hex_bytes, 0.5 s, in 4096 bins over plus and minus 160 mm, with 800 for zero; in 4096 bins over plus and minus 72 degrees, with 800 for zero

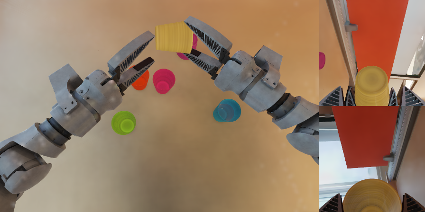R 83 373 259, -74 8 67, 1 99 -11, 81. L -12 368 217, 68 7 73, 0 -99 10, 80. Camera 626, 4 97 23, 100 -4 0

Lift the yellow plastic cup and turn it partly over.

7FA8058058008008005EB8128009927F980D7F1550
